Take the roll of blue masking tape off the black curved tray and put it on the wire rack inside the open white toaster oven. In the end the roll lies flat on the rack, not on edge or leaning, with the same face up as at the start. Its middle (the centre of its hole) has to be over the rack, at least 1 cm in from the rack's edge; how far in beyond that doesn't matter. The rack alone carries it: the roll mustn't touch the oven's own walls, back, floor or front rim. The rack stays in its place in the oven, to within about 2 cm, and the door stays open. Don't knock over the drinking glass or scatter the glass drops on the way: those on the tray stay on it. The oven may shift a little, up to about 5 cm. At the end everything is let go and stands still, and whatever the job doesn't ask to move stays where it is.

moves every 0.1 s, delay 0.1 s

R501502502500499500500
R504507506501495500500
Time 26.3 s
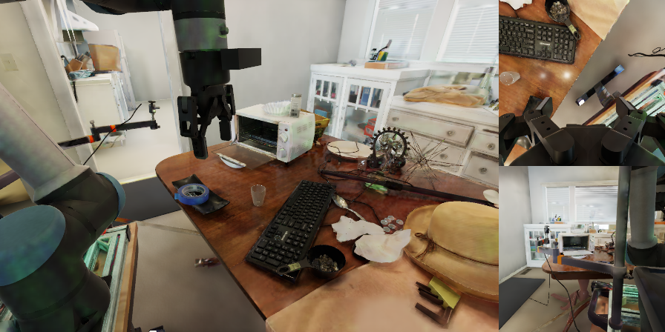C527 R483539347503600499463500407085

R508514513503490499500
R512524522505483498500
R515534533507476497500
R516544543509469496500
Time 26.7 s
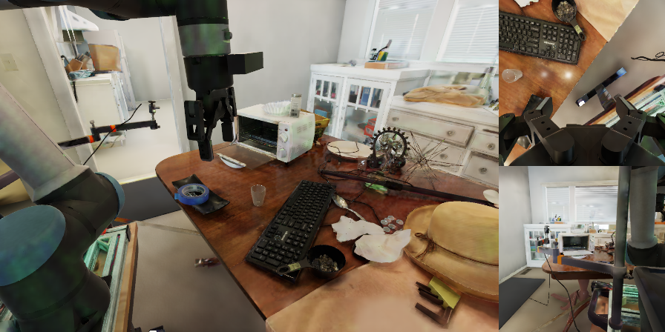C527 R485542350504600501470502405085

R516553553511463495500
R513560561513457494500
R509565569514452492500
R502569575515448490500
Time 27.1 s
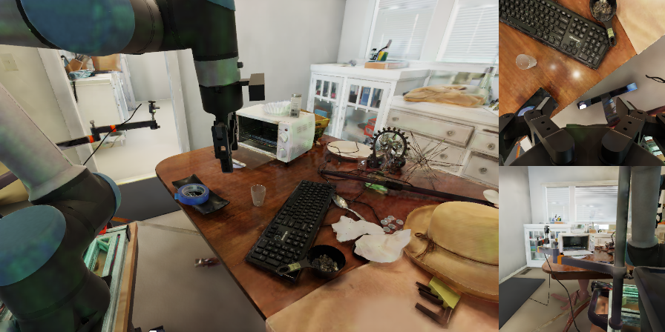C527 R490553361507599511499511401085

R493571579515445488500
R483571582516443486500
R472569582517442485500
R462566581517442484500
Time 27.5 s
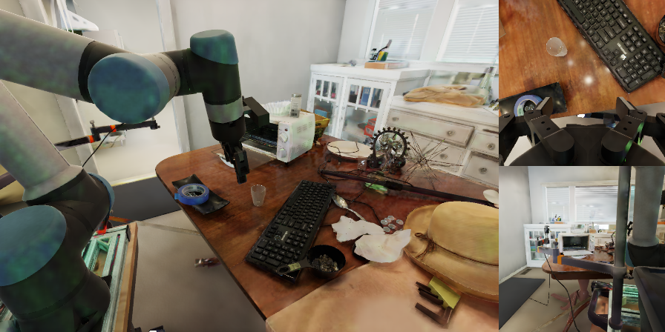C527 R490570380508596527543521412085

R452562577517443482500
R444557572518444481500
R438551566518446481500
R433544559517449481500
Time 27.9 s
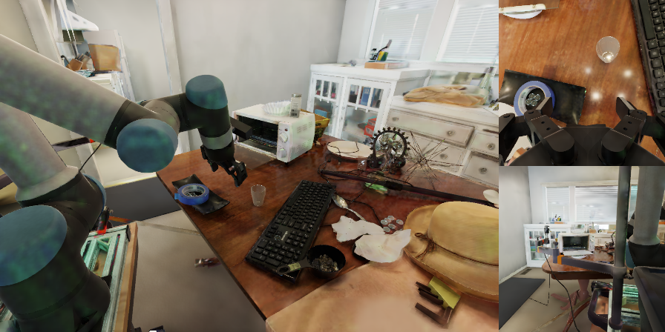C527 R481584399505590543581522446085

R432538551517453481500
R433531543516458482500
R437525535515463484500
R443519527513469486500
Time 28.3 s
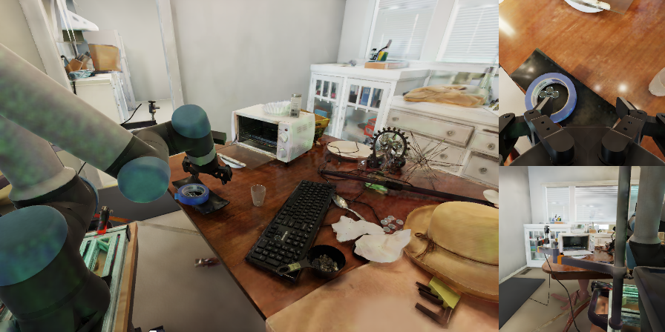C527 R466594412498583556598512485085

R452515520510475489500
R464510514507482492500
R476507508504488495500
R485504505503493498500
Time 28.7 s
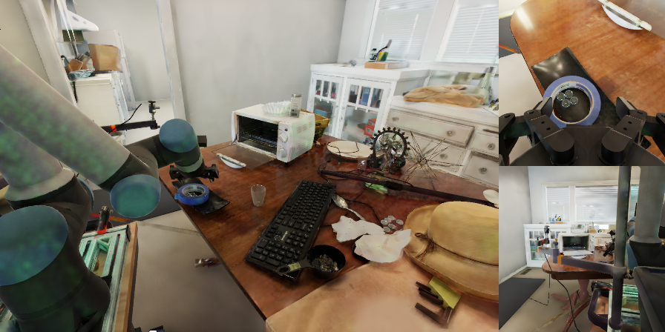C527 R454597417494578563600502508085

R491503502501496499500
R494502501
R495502500
R496502500
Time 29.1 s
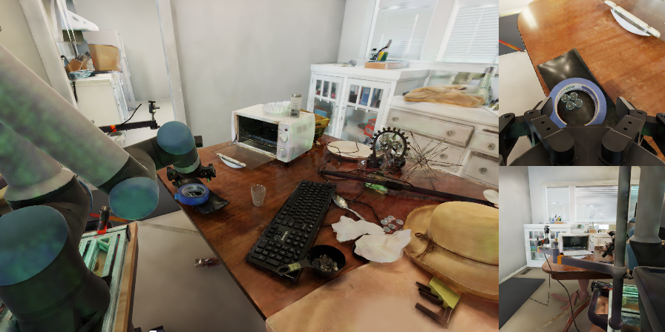C527 R452598418492577564599500513085

R497502500
R498502500
hold
hold
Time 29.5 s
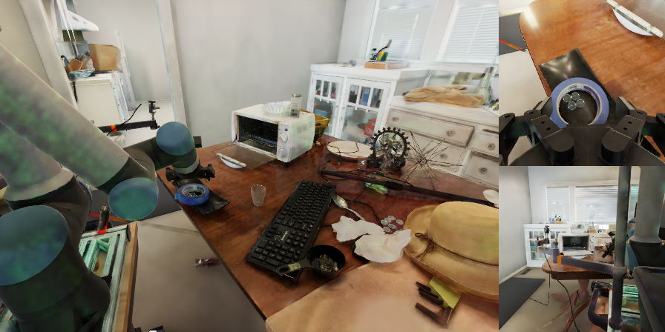C527 R451598418492577563599500513085

hold
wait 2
R505502502504499501485
R509506503509497502485
R511507504510496502485
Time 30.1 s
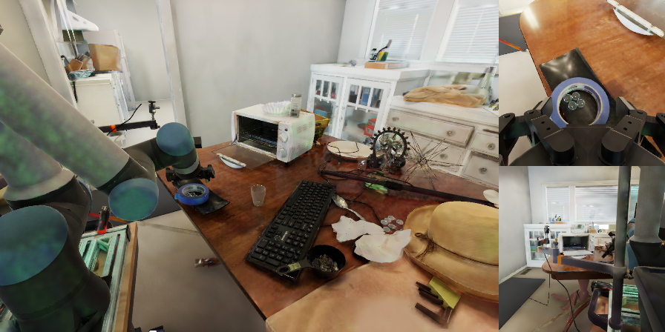C527 R451599419491576564599500514085

R514510505513494503490
R516511506514494503479
R516510505514494503486
R516510506513494502473
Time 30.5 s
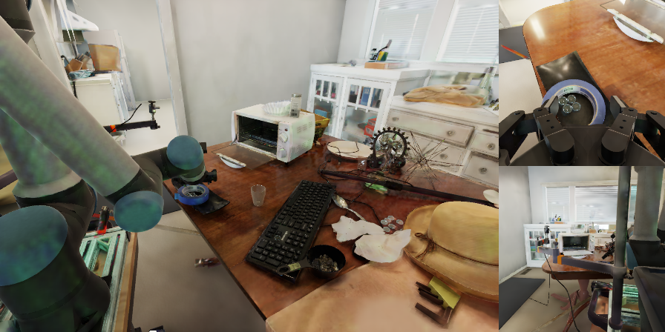C527 R454601420486569571598501518070

R515510506512495502473
R514510506511495502481
R512510505510496501487
R510510505508497501490
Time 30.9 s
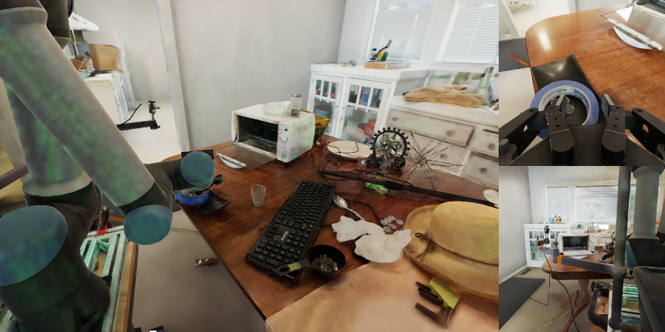C527 R457604421481562577597501523046

R508509505506497501495
R506509505505498500495
R505508505504498500495
R505508504503499500500
